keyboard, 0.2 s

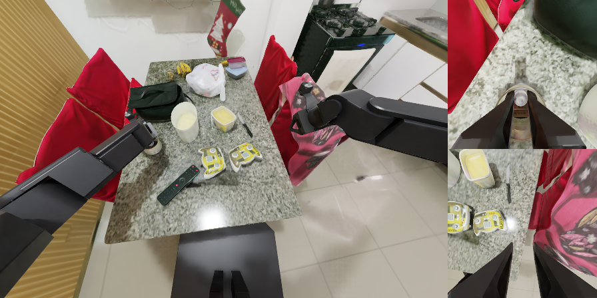R 249 377 315, -13 91 39, 95 -1 32, 34. L -358 546 383, -30 88 37, 78 0 63, 21. Base. Camera 594, 0 86 52, 100 0 0

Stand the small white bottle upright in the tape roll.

L> f5 z13
